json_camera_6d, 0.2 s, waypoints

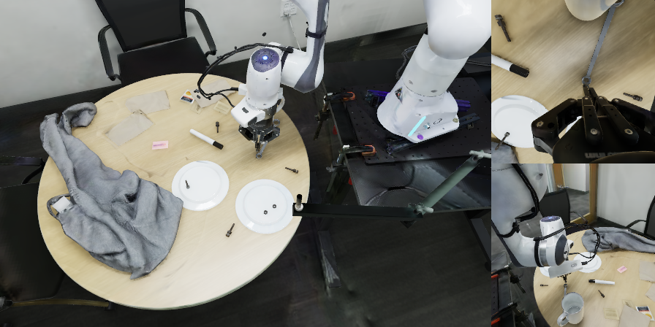R 41 -64 1041, -2 54 84, 99 12 -6, 7. Camera 925, 0 -53 -85
{"arm": {"position": [0.041, -0.064, 1.041], "rotation": [0.133, -0.832, 0.538, 0.991, 0.122, -0.057], "gripper": 0.007}}

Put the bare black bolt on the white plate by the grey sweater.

{"arm": {"position": [0.052, -0.070, 1.034], "rotation": [0.134, -0.843, 0.521, 0.991, 0.111, -0.074], "gripper": 0.000}}
